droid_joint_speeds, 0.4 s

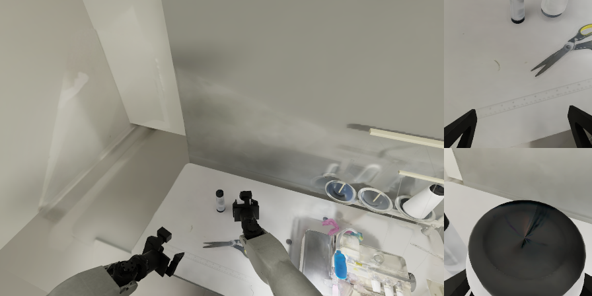R joints -11 1 26 56 -12 1 -17, 674 -15 122, 91 8 -40, 9 -100 0, 59. L joints 10 63 -59 -100 51 7 -6, 456 256 172, 61 -42 -67, -57 -82 -1, 88. Torso joints -122. Base. Camera 155 60 975, 71 2 -71, 0 -100 -2

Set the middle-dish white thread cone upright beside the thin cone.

[-0.04, 0.01, -0.01, -0.13, 0.00, 0.09, 0.00, 0.72, 0.00, 0.00, 0.00, 0.00, 0.00, 0.00, 0.00, 0.01, 0.000, 0.000, 0.000, 0.000]
